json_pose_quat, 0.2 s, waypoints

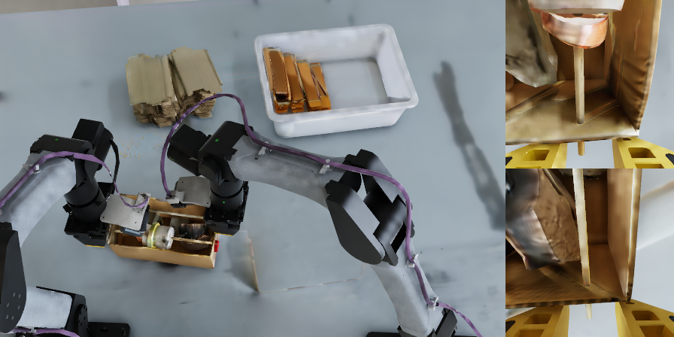R 222 46 69, 2 3 -100, 99 -12 2, 27. L 187 272 74, -3 -5 -100, -100 8 3, 27. Camera -271 -20 1053, 52 2 -85, 4 -100 0
{"right": {"position": [0.222, 0.046, 0.069], "rotation": [0.004, -0.749, -0.662, -0.016], "gripper": 0.027}, "left": {"position": [0.187, 0.272, 0.074], "rotation": [0.030, 0.677, -0.735, 0.009], "gripper": 0.027}}

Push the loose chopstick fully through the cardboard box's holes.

{"right": {"position": [0.216, 0.016, 0.091], "rotation": [0.001, -0.746, -0.666, 0.004], "gripper": 0.028}, "left": {"position": [0.190, 0.271, 0.075], "rotation": [0.032, 0.670, -0.741, 0.023], "gripper": 0.028}}
